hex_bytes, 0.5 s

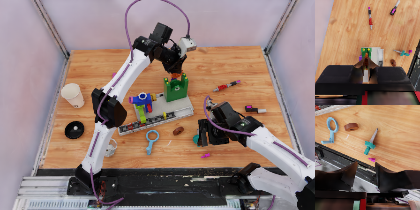R 164 858 335, -37 87 31, 92 31 23, 58. L 65 743 619, 70 69 20, 29 -1 -96, 8. Camera 955, -3 86 51, 100 4 0

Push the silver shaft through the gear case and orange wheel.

72D7838734BBA508785507F17FD8058048077F7FFF
